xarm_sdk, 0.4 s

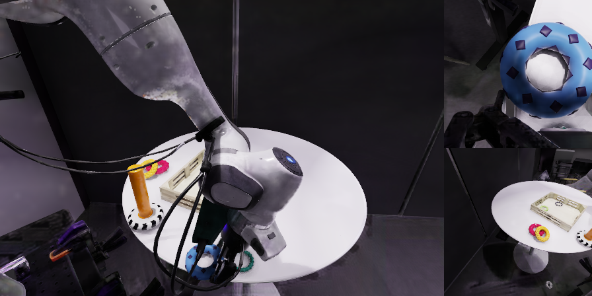R 415 -222 5, -25 31 -92, 78 63 0, 88. Camera 185 -486 528, 61 63 -48, 72 -69 -1
arm.set_servo_cartesian([415.0, -221.6, 5.1, 179.9, -23.2, 128.8])
arm.set_gripper_position(847)

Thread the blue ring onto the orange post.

arm.set_servo_cartesian([418.1, -226.9, 5.1, 180.1, -23.4, 125.3])
arm.set_gripper_position(846)
